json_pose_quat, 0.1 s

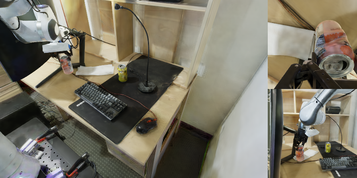R 518 417 159, 16 18 -97, -75 66 0, 64. Camera 99 -469 627, 61 45 -65, 59 -81 -1
{"arm": {"position": [0.518, 0.417, 0.159], "rotation": [0.110, -0.410, 0.904, 0.051], "gripper": 0.064}}

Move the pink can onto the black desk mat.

{"arm": {"position": [0.519, 0.415, 0.158], "rotation": [0.110, -0.408, 0.905, 0.050]}}
